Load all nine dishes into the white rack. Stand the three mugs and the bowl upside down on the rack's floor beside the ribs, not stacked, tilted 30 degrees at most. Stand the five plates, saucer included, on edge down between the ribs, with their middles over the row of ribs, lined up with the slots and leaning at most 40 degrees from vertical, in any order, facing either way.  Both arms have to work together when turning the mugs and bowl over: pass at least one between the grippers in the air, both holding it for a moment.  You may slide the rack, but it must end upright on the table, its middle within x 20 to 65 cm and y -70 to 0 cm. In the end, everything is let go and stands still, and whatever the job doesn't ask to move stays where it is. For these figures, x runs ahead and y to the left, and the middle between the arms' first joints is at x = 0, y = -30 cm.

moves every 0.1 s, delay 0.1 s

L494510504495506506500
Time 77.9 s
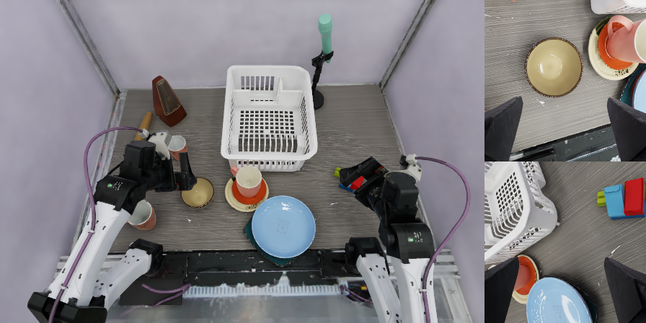C560 R577684343503548588575556467089 L455689346530573562595472487090

L489520508491512512500
L481534520484516516493
L477540530480519516493
L481539534485515510460
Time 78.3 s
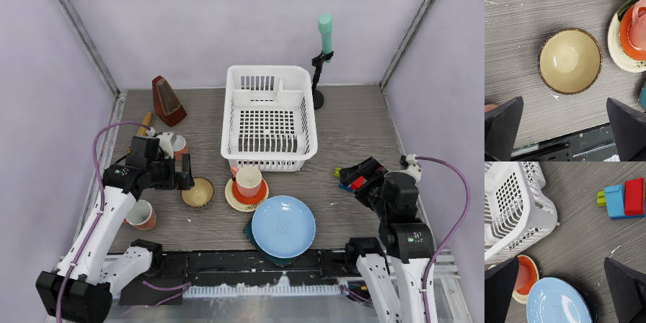C560 R577684343503548588575556467089 L449700350523586545597482483084

L486537532490511505460
L496528516496508501470
L502520506500506499495
L505513500501505498500
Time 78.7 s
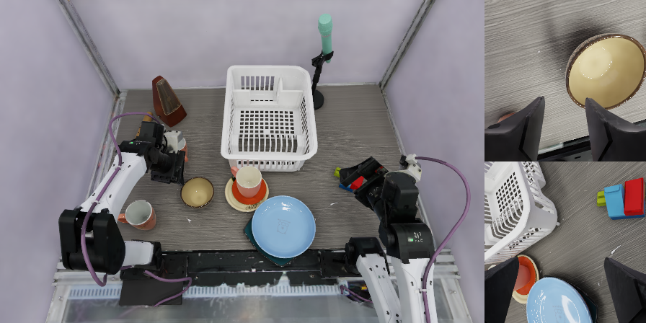C560 R577684343503548588575556467089 L445712355521593530597485479044

L505508499501504498500
L505501502502503498500
L504499504502503497500
L504499502501502498500
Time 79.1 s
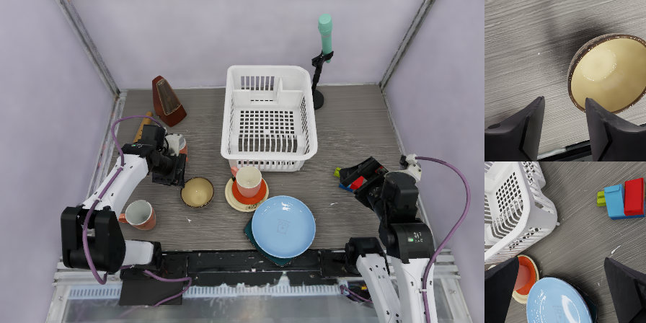C560 R577684343503548588575556467089 L445715355521593530597486478044

L504499501501502498500
L504500501
L502500501
hold
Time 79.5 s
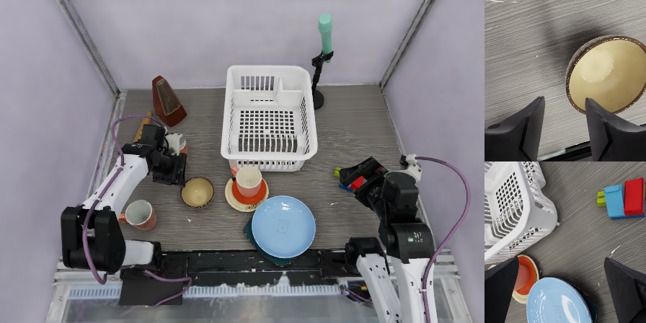C560 R577684343503548588575556467089 L446714355522593530596484477044

hold
hold
hold
L502509504502500500500
L505517510505499500500
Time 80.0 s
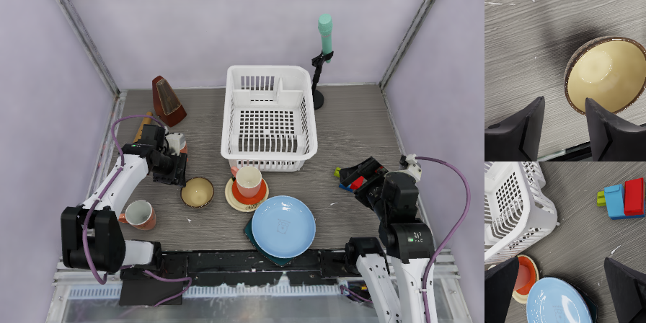C560 R577684343503548588575556467089 L446714356523592531596484476044

L506525507504499500495
L507528505503499500495
L504524502500498500493
L502521499499498501500
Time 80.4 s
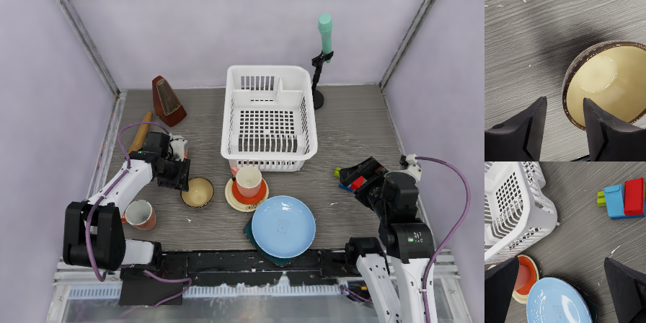C560 R577684343503548588575556467089 L448724354524592530595484474039

L501512501
L500505502
L499501504
L498500504501497501500
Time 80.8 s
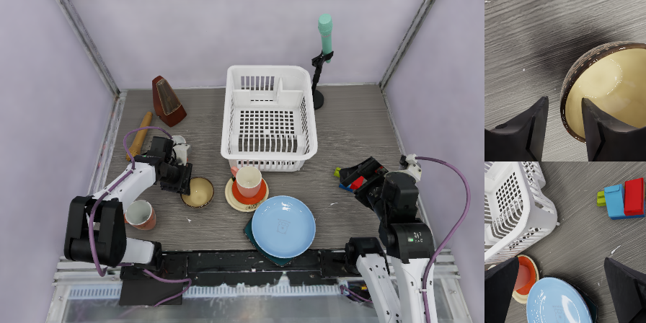C560 R577684343503548588575556467089 L449727354524592529595483473037

L498500503500497501500
L498500502500497501500
L498500501500497501464
L498500501500498501464
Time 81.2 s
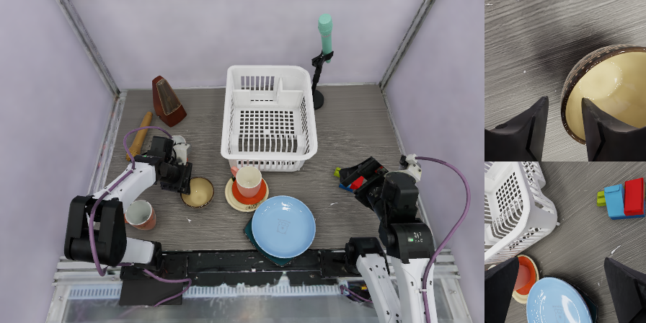C560 R577684343503548588575556467089 L449727354524592530595484475025

L499499501500499501477
hold
L499500500500500501495
L499499500500500500495
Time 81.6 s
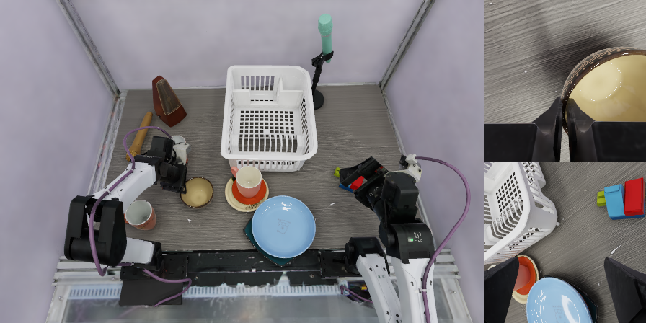C560 R577684343503548588575556467089 L449727355523592530596484476006

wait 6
R486496503498490499500 L499489493497500501495
R472491506496479499500 L498480486494500501495
R454482512493466498500 L499464493498502501495
R442470518493457497500 L502449504505504499495
R432461522495452497500 L508430523522509498495
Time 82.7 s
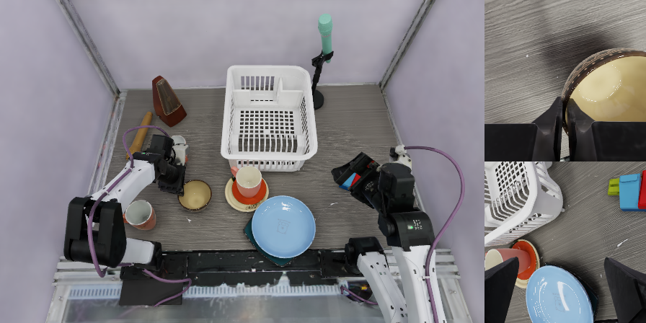C560 R567682346484557581582553479089 L447721352521594526596485477006

R427459523497449498500 L513418534535514498495
R426459523501450499500 L516412537544517499495
R426458523504450501500 L519409538549519499495
R426458521508452503500 L519408541553519500495
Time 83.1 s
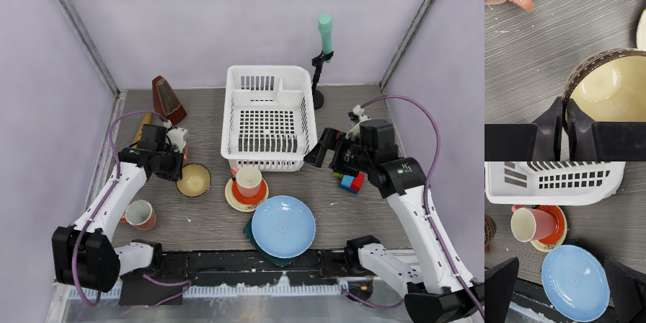C560 R548675354455563563585551510089 L450703359525584548593494463006

R426458521510452505500 L520405543556518501495
R426455519515454507500 L520399543559517503495
R426454520517455509500 L520395541561515504495
R426456519520456511500 L519397535559513504495
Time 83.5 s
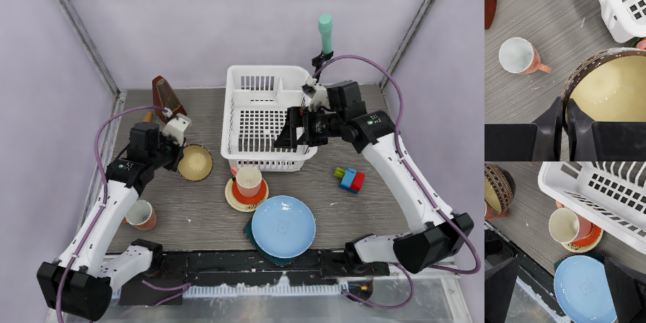C560 R523665365428559537568552552089 L455679368535553577583520449006

R426456519523457513500 L517401530558510504495
R427457519526459515500 L515414523550508503495
R428456519530460517500 L513422518545506502495
R435458516530465517500 L510435513536504500495
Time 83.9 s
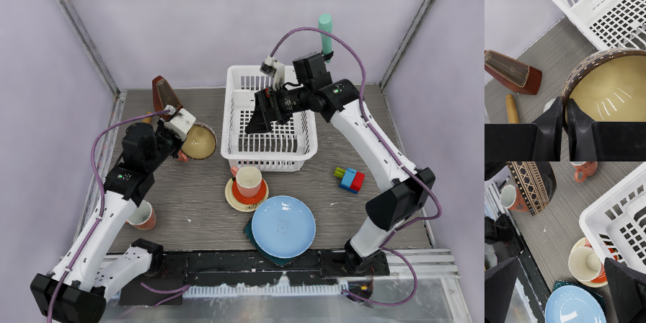C560 R503657373414548518542547578089 L459664374541525587577542452006

R443462514529470516500 L508446509529503499495
R458468508523478514500 L505456505522502498495
R469473504518483511500 L503463503517501497495
R483479499512489508500 L502468502515500496495
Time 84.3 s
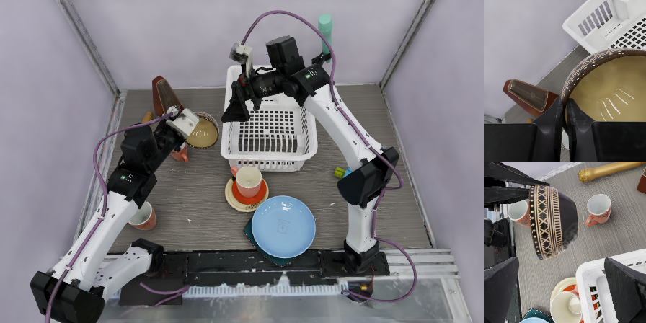C560 R486651379406534504516531594089 L461657377544512589574552457006

R490482496509492506500 L501471501513500496495
R495486493505494505500 L502472501513500496495
R496487493505495504500 L501472501512501496495
R496487493504496504500 L501473500512501496495
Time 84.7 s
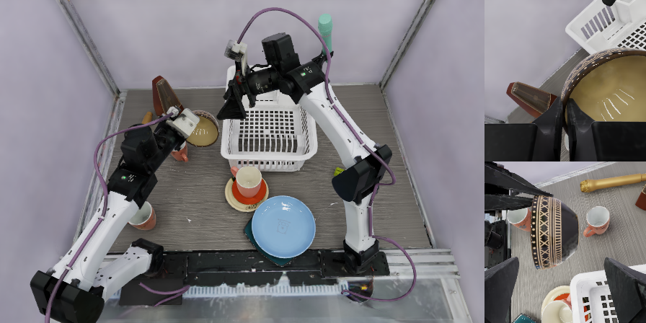C560 R484649380405531502510527596089 L462656377544510589574553458006

R497487494504496504500 L501475500510501496495
R497488495504497503500 L501479499508501497495
R499490496503498503500 L501485500506500498495
R500492498502499502500 L501491501503500499495
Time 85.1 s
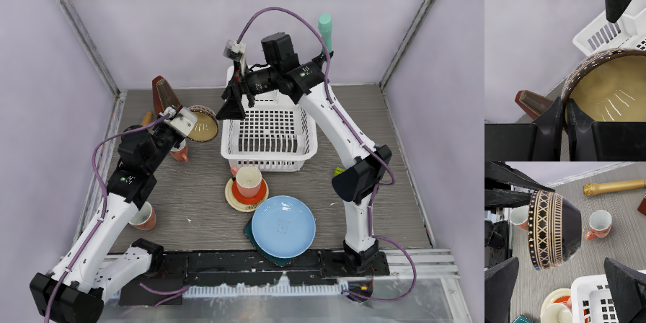C560 R483648379404529500507525597089 L462651377544502590575554462006

R501495498 L501496501
R501497498
R502497499
R502498499
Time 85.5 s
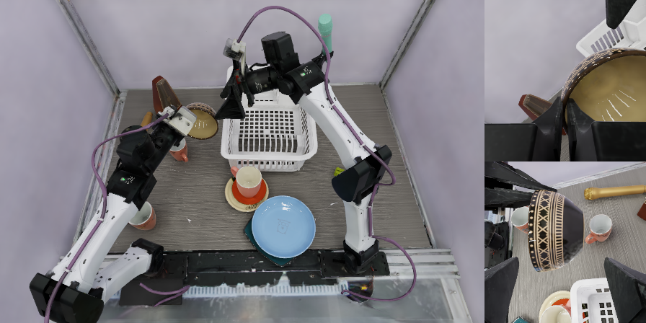C560 R483647379404528499506524597089 L462649377544500590576554463006

R502498499
R502498499
R502498499
R501498499
R501498499
R501499499
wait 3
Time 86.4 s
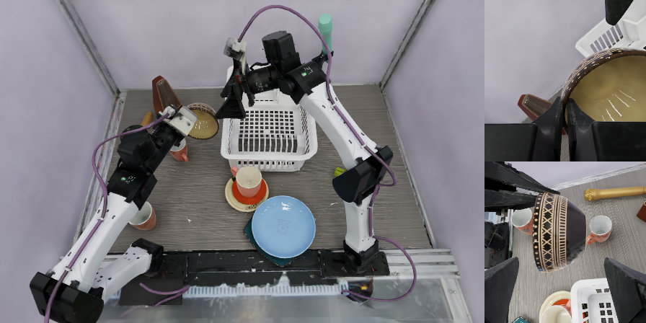C560 R483646379404527499506523597089 L462649378544500590576554463006

R500503501
R500503501 L500498499
R500503501 L500498499
R500503501 L500498499
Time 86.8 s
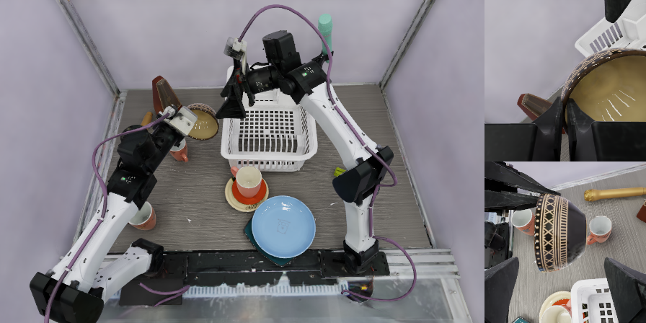C560 R483645378404527499506523597089 L462650377544500590575554463006

R500503501
R500503501
R490506503499501501500
R481509506499501503500
R473518505497501503500
R469525504497501502500
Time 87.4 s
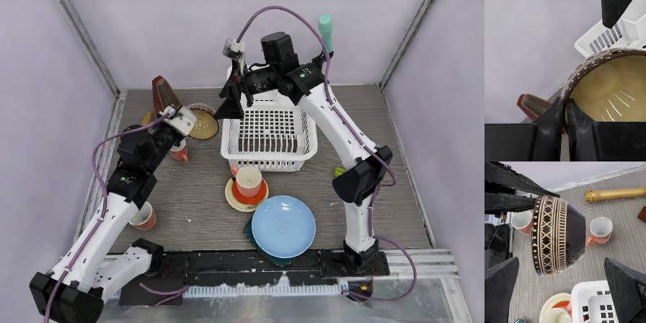C560 R481647378404527499505524597089 L462650377544501590575554462006

R469526503497501501500
R470525503
R474523504499501500500
R477527504498501499500
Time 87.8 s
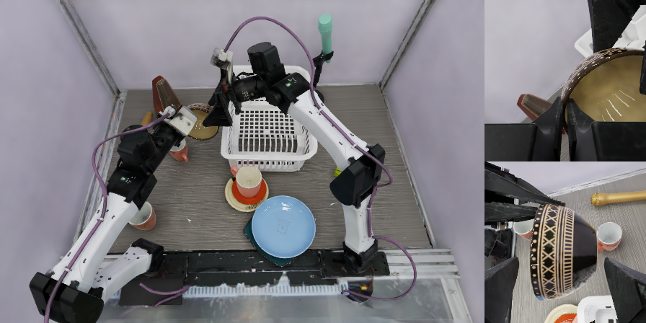C560 R473651376403525497504526596089 L462650377544500590575554462006

R483525506497501498500
R489523508497501498500
R492519509498501498486
R494516509498501498486
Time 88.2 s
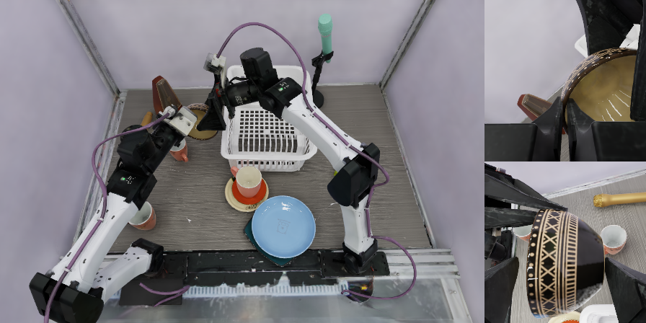C560 R470654375403526496504527596086 L462649377544500590575554463006

R494515508498501499489
R494514507
R495512506
R497508504
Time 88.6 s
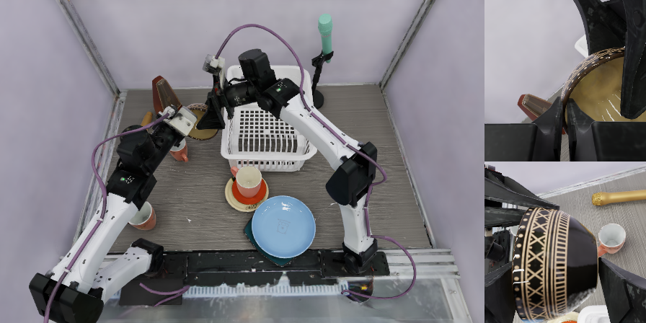C560 R469657377404526497504528596076 L462649377544500590575554463006

R499503502500501500492
R500500500501501500492
R500500500500501500494
hold
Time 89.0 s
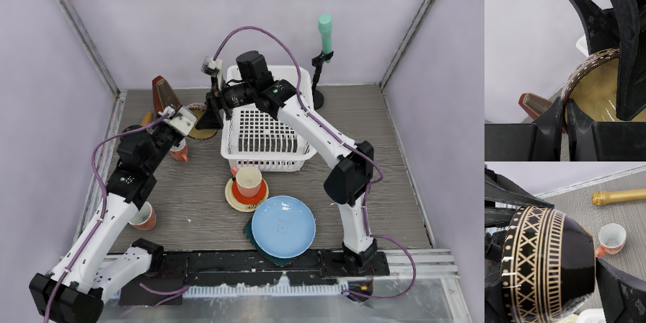C560 R468658377404526496504528596069 L462649377543500590576554463006

R502499501
R502499500
R502499500501501499491
R502499500501500499491 L501498500
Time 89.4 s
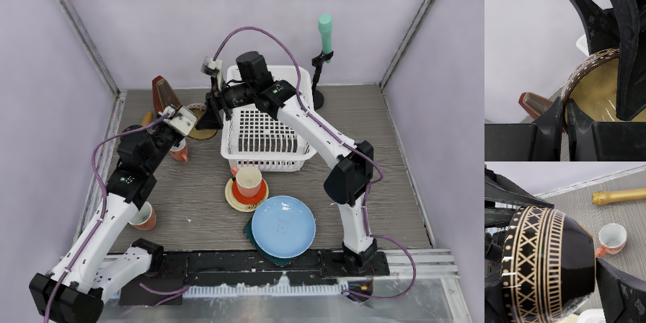C560 R468658377404526496504529596068 L461650377543501590576554463006

R502498500501500500492 L501498500
R501498498500500500495 L502497500
R501498499 L503498500
R501498499 L503498499
R502498498500500500460 L502498500
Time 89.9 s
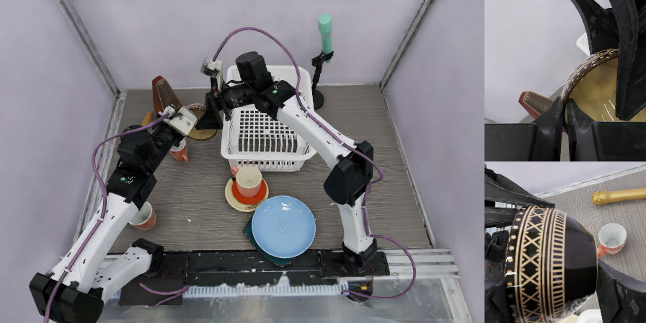C560 R467659377404526497504528596064 L461650377543501590576554464006

R501498498 L502498500
R501498498500499500460 L501498500
R501497498500499500460 L502498500
R501498498500499500460 L502498500
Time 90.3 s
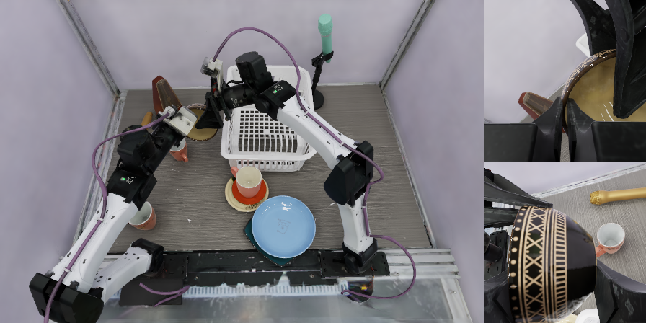C560 R467659377404527497505528596060 L461650377543501590576554463006

R501498498 L502499500
R501498498 L501498500
R500497498 L501498500
R500497498 L501498500
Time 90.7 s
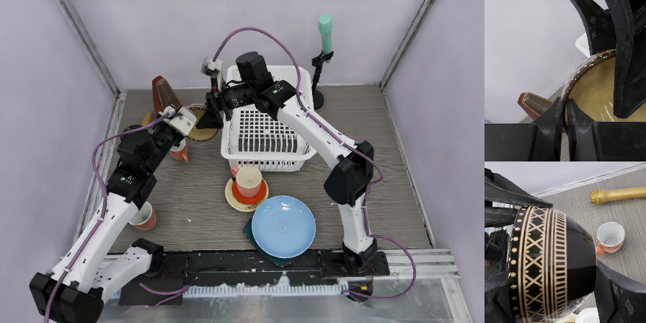C560 R468659377404527497505528596059 L462650377544501590576554463006

R500497498 L501498500
R500497498 L500498500
R500497499 L499498500
R499497499 L500498500
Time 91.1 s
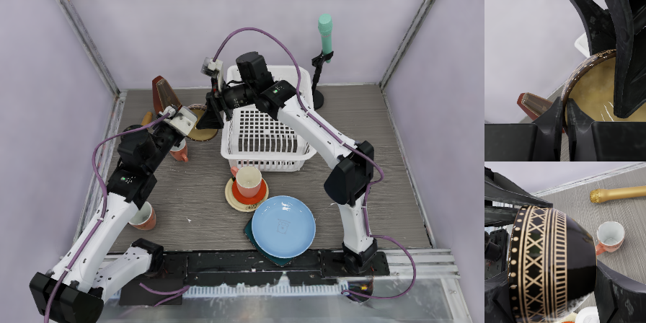C560 R468659377404528497505528596059 L462650377544501590575554463006

R499497499 L500498500
R499498499
R499499499
hold
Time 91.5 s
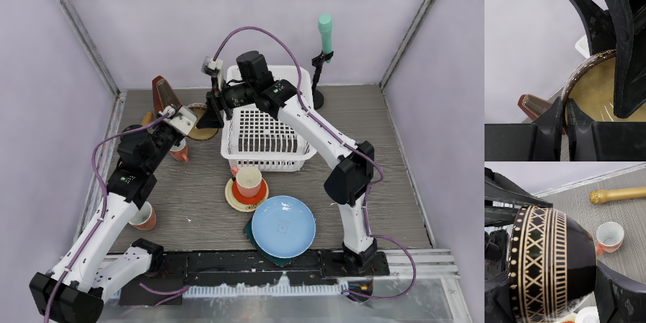C560 R468658377404527498505527596059 L462649377544500590575554463006

hold
L499501500500500500526
L499501500500500500526
L499502500500500500523
R499497502 L496516501495498502500
R499498503 L496518501494497502500
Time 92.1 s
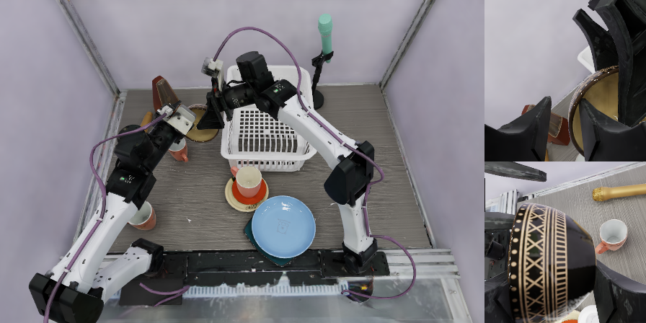C560 R468659376404528497505530595058 L463645377547494588576555464031

R499498502 L496518501494497502500
R498498502 L496518501494497502500
R498498502 L496518501494498502500
R499498502 L497517502494498502500
R499498502 L494520489492498503500
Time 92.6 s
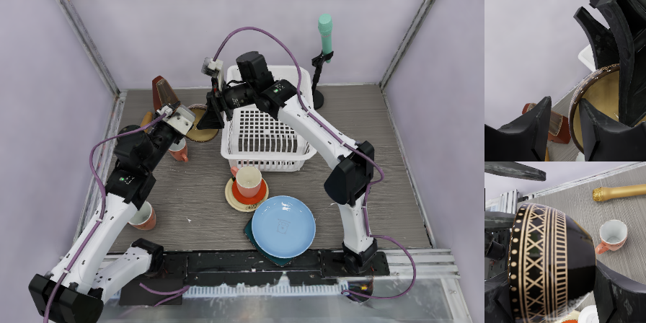C560 R468659377404528497505529595058 L463645377546495589576554464031

R499499502 L490521477490498504500
L487522461487499504500
L485521451485500503500
R509508511511499497490 L480532448477499501500
